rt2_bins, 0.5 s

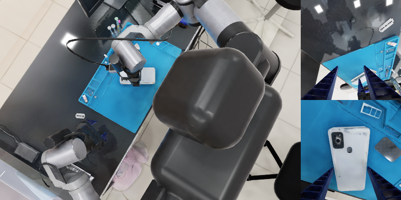R 317 -146 36, 0 0 -100, 48 -88 0, 77. L 325 145 99, 2 -35 -94, 94 -32 14, 59. Camera 117 88 1089, 9 -15 -99, -87 -50 0

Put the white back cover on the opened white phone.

0 128 127 125 128 128 128 81 126 82 119 131 160 191 194
